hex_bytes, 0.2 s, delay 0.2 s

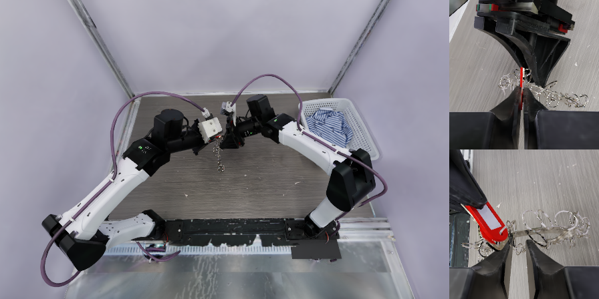R -27 638 386, -92 38 -6, 7 31 95, 16. L -53 571 371, 76 43 48, 38 30 -88, 4. Camera 856, -2 87 49, 100 3 0

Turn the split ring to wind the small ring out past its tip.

7FB7FD7FE8058017EFD097EC8058027FE7EC803FFF
